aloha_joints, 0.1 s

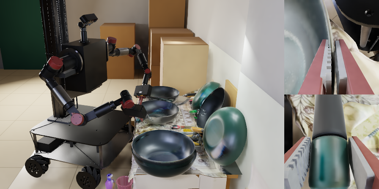R joints 138 -80 -121 -77 61 90 -48, 401 -67 133, 7 60 -79, 99 -10 1, 31. L joints 16 18 30 -105 47 -33 -58, 271 300 80, 1 -68 -73, -91 29 -28, 3. Camera 978 -1620 909, -32 88 -34, 94 34 0
[0.284, 0.319, 0.523, -1.837, 0.820, -0.573, -1.019, 0.04, 2.405, -1.402, -2.105, -1.343, 1.062, 1.573, -0.840, 0.44]

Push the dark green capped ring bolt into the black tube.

[0.282, 0.313, 0.522, -1.837, 0.820, -0.575, -1.021, 0.00, 2.405, -1.407, -2.105, -1.343, 1.061, 1.570, -0.837, 0.00]
